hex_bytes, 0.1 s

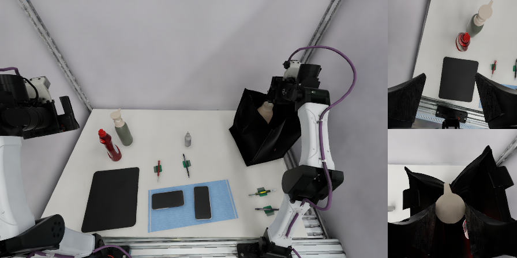R 346 516 589, -10 52 85, 99 8 6, 47. L -419 467 368, -19 71 68, 96 0 28, 86. Camera 842, 2 79 62, 100 -2 0

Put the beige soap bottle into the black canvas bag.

7BA8088168167EF7F1F8D800800800800800800000
